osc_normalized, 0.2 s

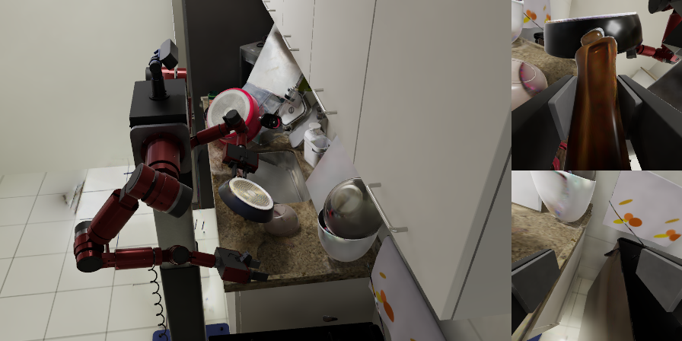R 285 -432 282, 92 1 -40, 14 -95 29, 77. L 274 59 322, -16 -96 -23, -90 5 43, 33. Camera 109 -1553 1459, 12 82 -56, 99 -14 0

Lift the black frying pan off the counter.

[0.000, 0.000, 0.000, 0.000, 0.000, 0.000, -0.99, 0.007, -0.001, 0.010, 0.000, 0.000, 0.000, 1.00]
